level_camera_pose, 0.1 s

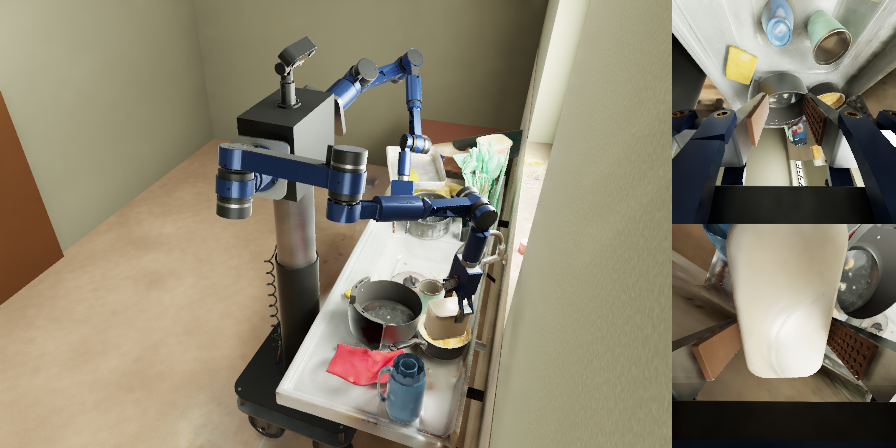R 325 996 1029, -9 99 7, -24 -9 97, 70. L 234 1062 1514, -7 77 -63, 96 -11 -25, 36. Base. Camera 1397, 0 56 83, 100 0 0
R581749507491599507476491597070 L559766629493577437596489475036 B500500500

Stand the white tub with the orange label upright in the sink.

R573744515477595522494476597066 L554762614490567426595485474038
